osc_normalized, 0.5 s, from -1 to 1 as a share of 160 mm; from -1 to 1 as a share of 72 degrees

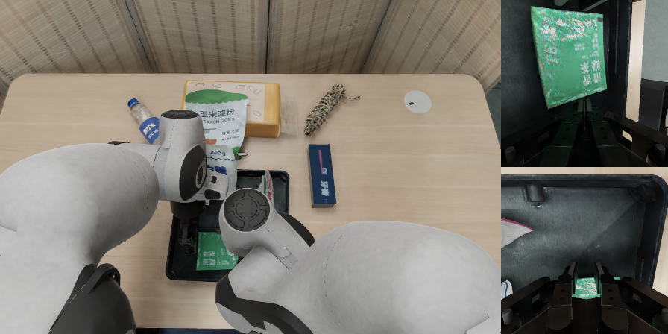R 370 21 37, 1 4 -100, -100 -3 -1, 22. L 368 142 39, -58 -1 -81, -81 -1 58, 1. Camera 216 -9 884, 39 3 -92, 7 -100 0

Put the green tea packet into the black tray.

[-0.002, -0.002, 0.027, 0.000, 0.000, 0.000, 0.48, -0.004, 0.000, 0.032, 0.000, 0.000, 0.000, 1.00]
